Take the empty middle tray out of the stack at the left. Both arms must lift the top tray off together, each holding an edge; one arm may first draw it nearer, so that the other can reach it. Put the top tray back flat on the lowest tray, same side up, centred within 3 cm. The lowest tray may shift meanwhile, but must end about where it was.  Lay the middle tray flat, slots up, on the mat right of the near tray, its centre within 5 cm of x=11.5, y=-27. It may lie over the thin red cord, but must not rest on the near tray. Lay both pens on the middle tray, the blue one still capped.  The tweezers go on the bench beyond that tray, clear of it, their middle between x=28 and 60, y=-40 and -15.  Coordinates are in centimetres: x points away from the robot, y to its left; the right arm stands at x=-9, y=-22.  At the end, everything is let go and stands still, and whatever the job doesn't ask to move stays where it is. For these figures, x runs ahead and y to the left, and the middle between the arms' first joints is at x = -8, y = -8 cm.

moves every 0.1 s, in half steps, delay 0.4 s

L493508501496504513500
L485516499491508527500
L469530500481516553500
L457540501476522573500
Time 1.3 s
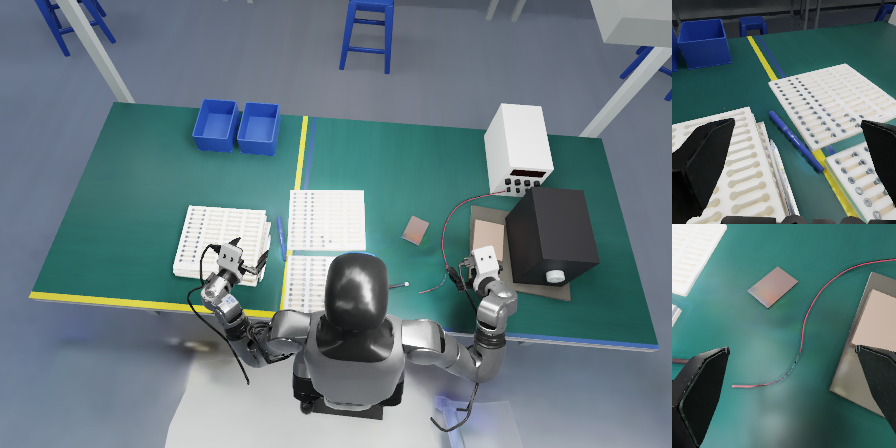C563 R590748348477560576596500528082e590742284 L452751360542527587590498457082e458760292

L448548502472524584500
L446550501472526586500
L441550498466528584500e450434498
L436550494461530581500e453430506
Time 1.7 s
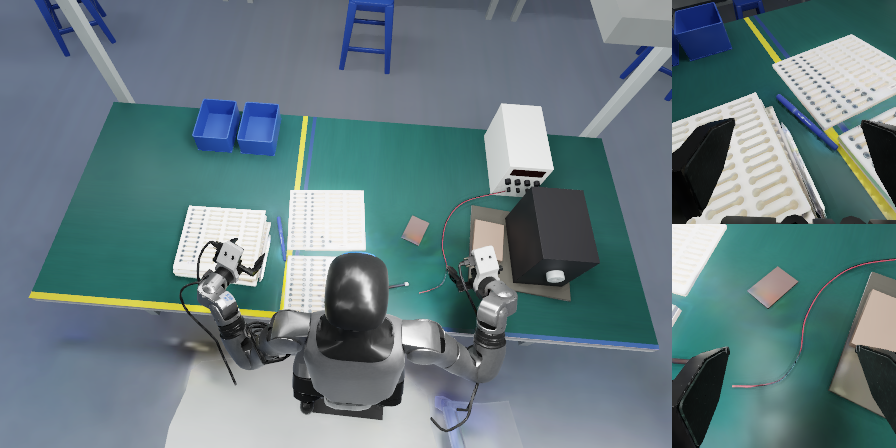C563 R590748348477560576596500528082e590742284 L449754360540543581586513451082e453757291

L429552486450532571500
L423550480441534562500
L427556476440528551500
L434560475447522541500
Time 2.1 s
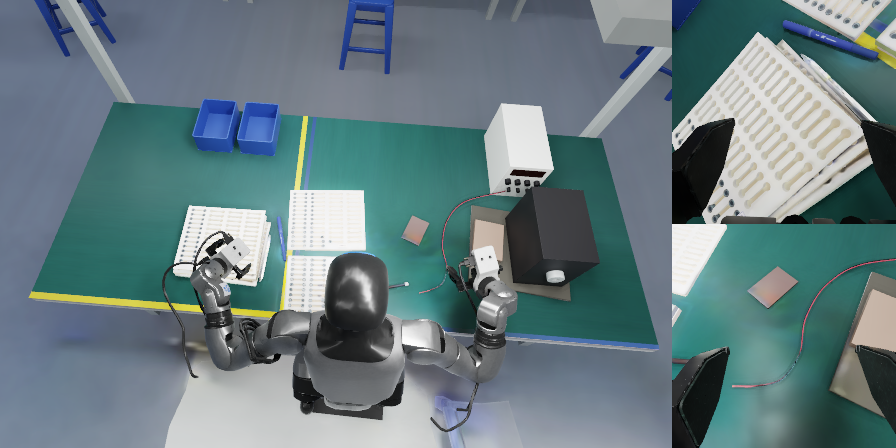C563 R590748348477560576596500528082e590742284 L439763360522575563561539431082e444746290

L458554482468512525500
L474542490484506515500
L487522498497502507500e499492506
L491504505e498490504
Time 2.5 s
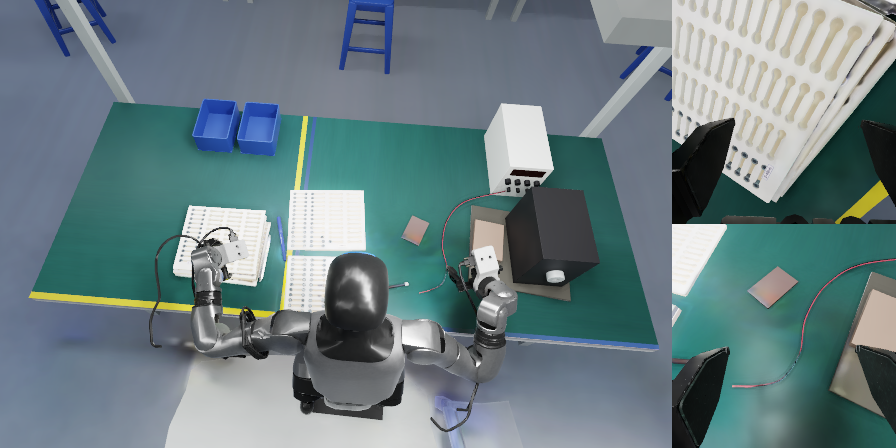C563 R590748348477560576596500528082e590742284 L428773357501595530531529409082e438734296

L495494506
L496490509
L496488509
L496488509
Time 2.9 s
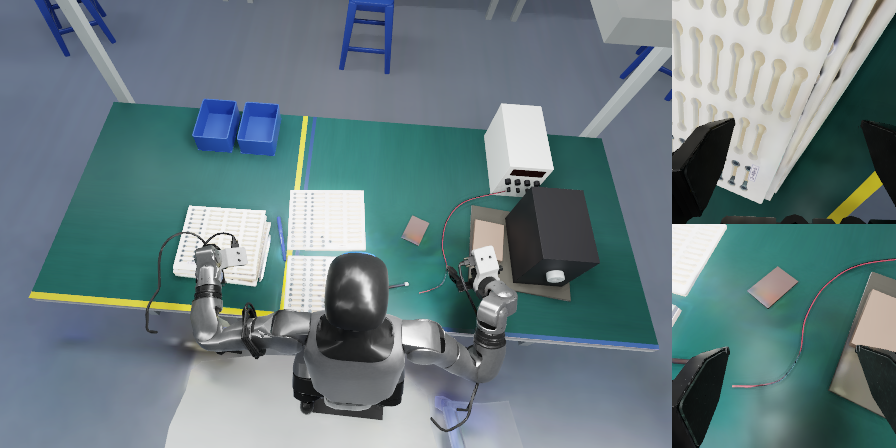C563 R590748348477560576596500528082e590742284 L424780354493598519524520405082e437733299

L496488509
L497492507
L498494504
hold
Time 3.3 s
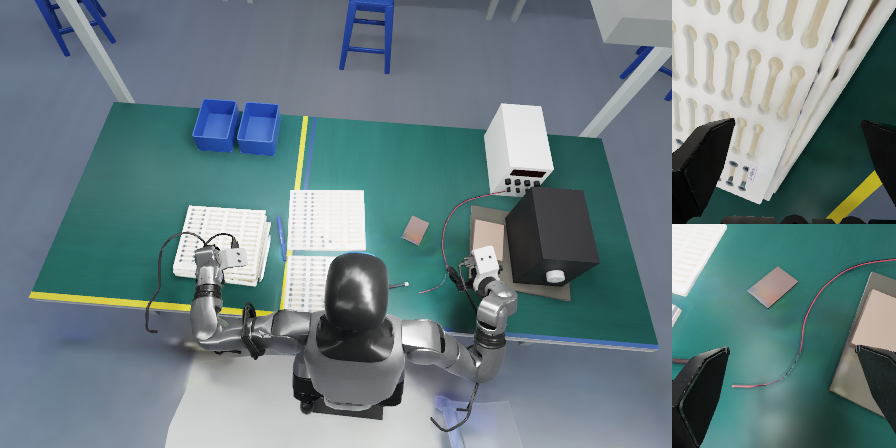C563 R590748348477560576596500528082e590742284 L424781354493598518524520405082e437732299

hold
hold
hold
L501510498
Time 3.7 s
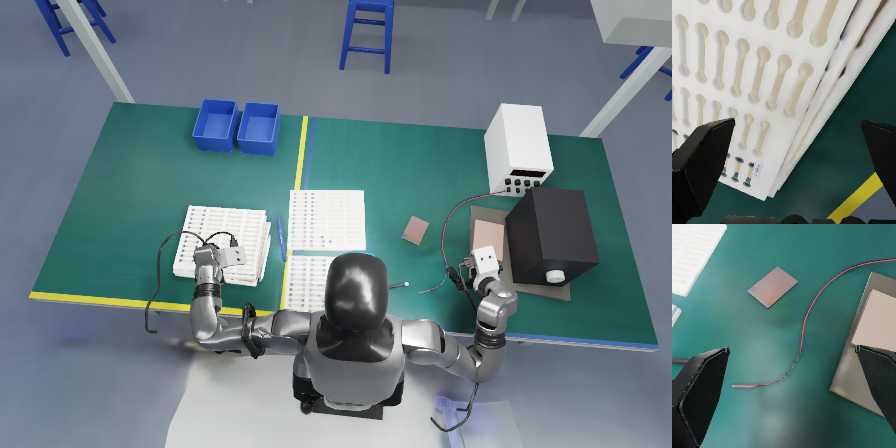C563 R590748348477560576596500528082e590742284 L424780355492598520524521405082e437732300

L501520498
L501538498
L500552496498502499500
L498548495
L499538493
L498524490
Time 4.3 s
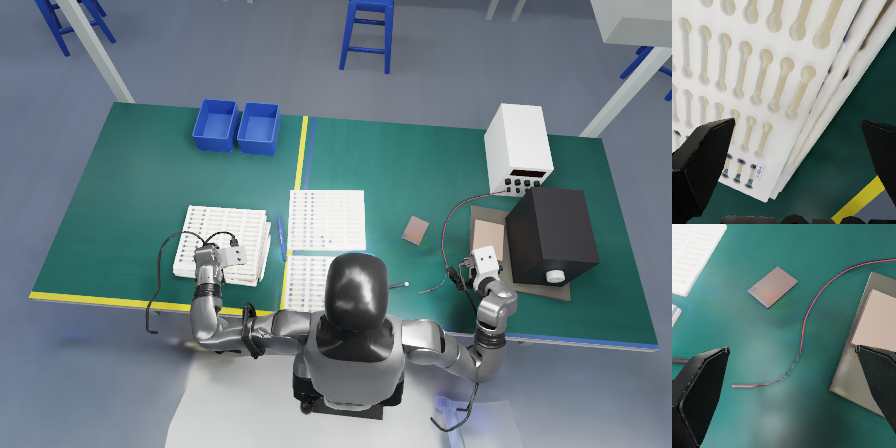C563 R590748348477560576596500528082e590742284 L424781355493597521524522406082e437732300

L498516486
L496510471
L499506462
L499502451
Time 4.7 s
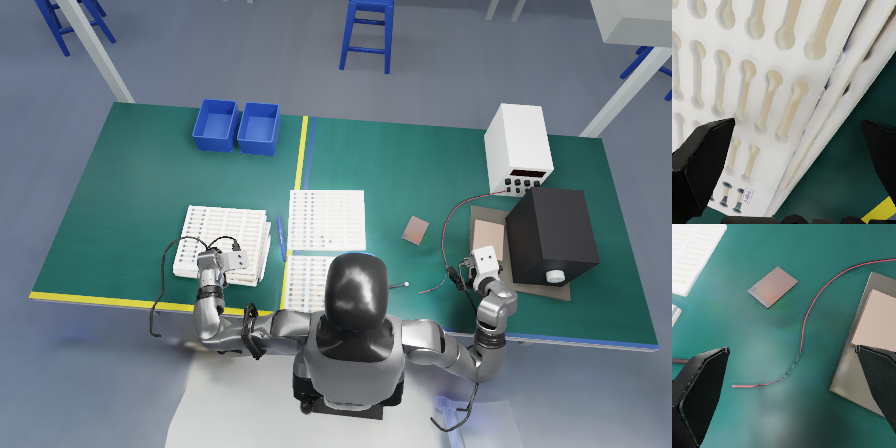C563 R590748348477560576596500528082e590742284 L424787355494598521524522405082e438735300

L501502447
L503498448
L501494452505498498500
L500482469525498503500
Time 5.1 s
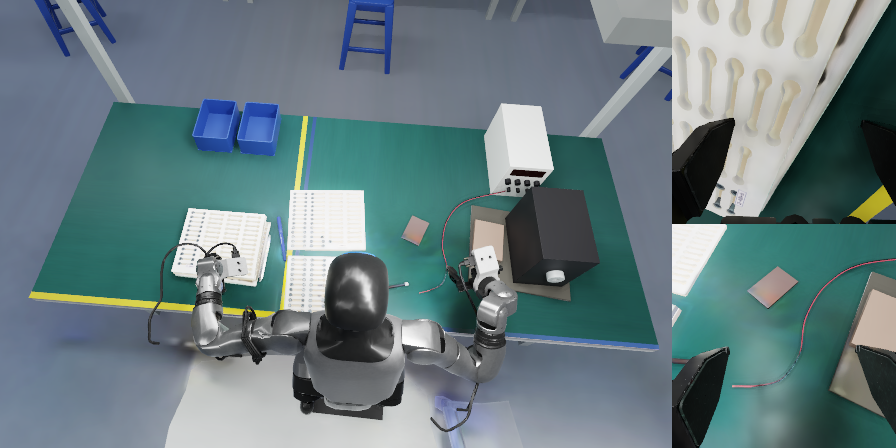C563 R590748348477560576596500528082e590742284 L423788350492597521522522405082e438734295

L499472484542498509500
L496466503557500516500
L495466515564500520500
L496472513566500521500
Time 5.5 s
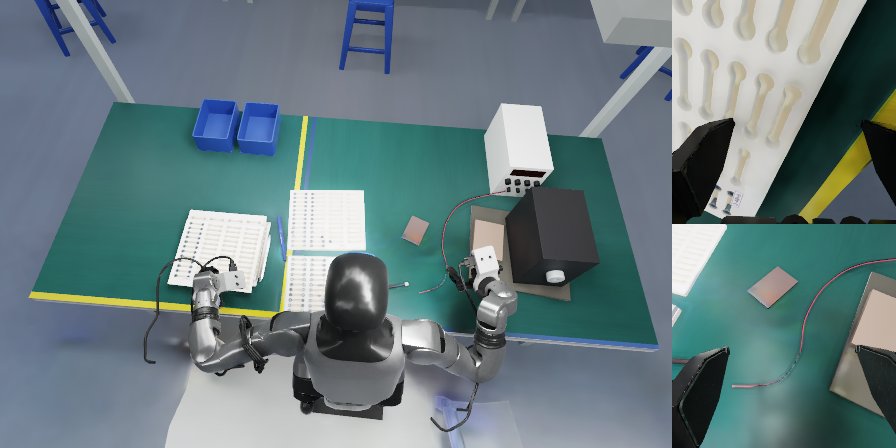C563 R590748348477560576596500528082e590742284 L423788340493597522524523406082e439733286

L497478507565500522500
L499482502565502522500
L502484496565502522500
L505494489562502519500
